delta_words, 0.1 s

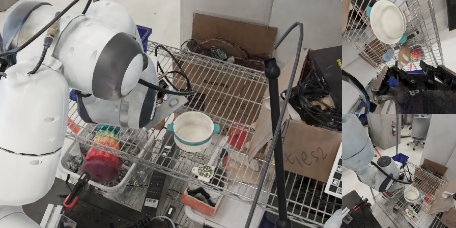R -70 965 934, 6 90 44, -79 31 -52, 77. Camera 1079, 0 73 69, 100 1 0

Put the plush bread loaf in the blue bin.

R right 13 down 20 away 3 tipaway 2 cw 5 tipleft 2 close 1
